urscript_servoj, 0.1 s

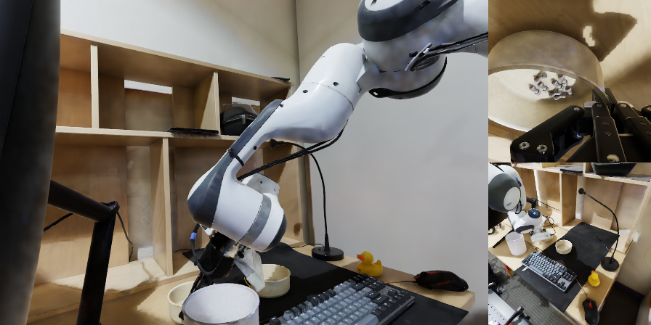R joints -6 47 31 -113 35 182 -82, 642 279 34, 34 43 -83, -83 55 -5, 6. Camera 111 450 331, 84 -54 5, -54 -84 -5
servoj([-0.1014, 0.8234, 0.5485, -1.9696, 0.6097, 3.1806, -1.4314])
rq_move(238)

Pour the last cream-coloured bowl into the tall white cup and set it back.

servoj([-0.0663, 0.6243, 0.5201, -2.0612, 0.6543, 3.1052, -1.3491])
rq_move(255)
